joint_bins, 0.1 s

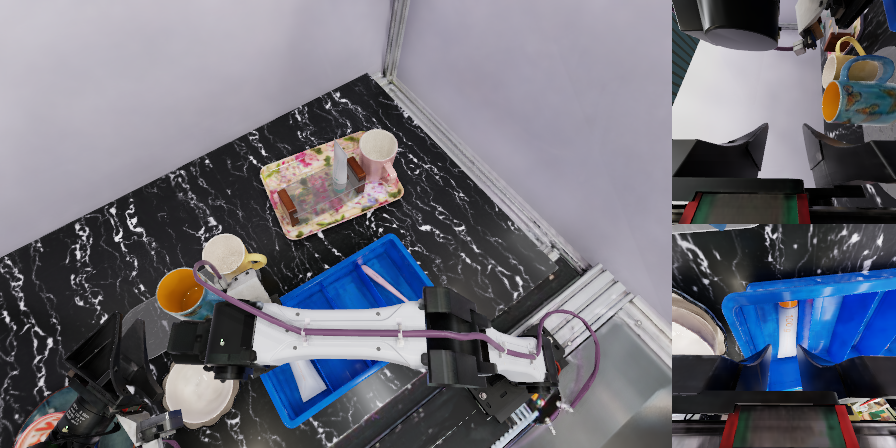R joints 54 135 123 -79 14 60, 264 42 76, 19 -15 -97, -11 -99 13, 40. L joints 6 101 34 78 71 77, 397 204 210, 43 -90 7, 0 -7 -100, 56. Camera 153 2 757, 35 -24 -91, -56 -83 0

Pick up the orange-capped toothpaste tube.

127 126 125 129 128 127 123 128 128 128 128 128 128 167
